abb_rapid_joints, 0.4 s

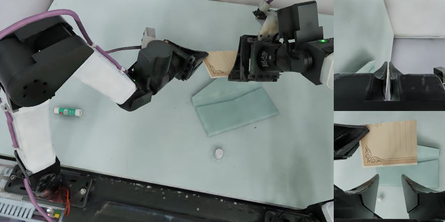R joints 24 86 59 -23 -14 12, 324 -108 136, 49 48 -73, 39 -87 -30, 46. L joints -40 108 42 53 -15 -85, 384 -5 121, 88 -41 -22, 14 -22 97, 2. Camera -126 -5 689, 49 9 -87, 18 -98 0
T_ROB_R: MoveAbsJ [24.2,85.6,58.9,-22.5,-13.9,11.6], vmax, fine, tool0;
T_ROB_R: g_MoveTo 46.3;
T_ROB_L: MoveAbsJ [-39.9,108.5,41.6,53.2,-14.9,-84.8], vmax, fine, tool0;
T_ROB_L: g_MoveTo 1.7;

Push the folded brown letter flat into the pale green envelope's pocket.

T_ROB_R: MoveAbsJ [28.4,86.2,53.0,-24.1,-4.4,3.9], vmax, fine, tool0;
T_ROB_R: g_MoveTo 46.4;
T_ROB_L: MoveAbsJ [-40.5,116.0,46.8,51.0,-16.8,-82.9], vmax, fine, tool0;
T_ROB_L: g_MoveTo 0.1;
